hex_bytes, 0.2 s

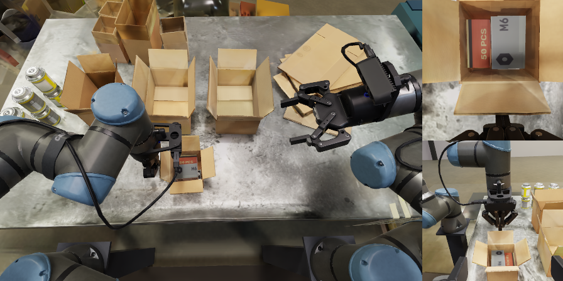R 160 401 232, -94 34 -7, -7 0 100, 87. L -156 597 207, 0 100 1, 9 1 -100, 0. Camera 749, 0 90 43, 100 -1 0

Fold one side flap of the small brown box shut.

8008008008008008000018928097F6800800800FFE
